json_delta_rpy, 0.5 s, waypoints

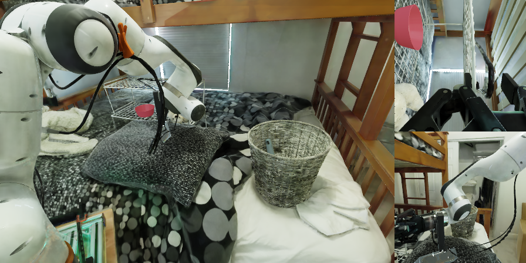R 447 581 334, -15 99 -1, 1 1 100, 44. Camera 247 -357 623, 32 81 -49, 92 -40 -5

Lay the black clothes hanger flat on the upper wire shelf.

{"arm": {"position": {"x": -14.7, "y": -46.6, "z": 2.6}, "rotation": {"roll": -0.1, "pitch": 0.0, "yaw": 0.0}, "grip": 0.50}}
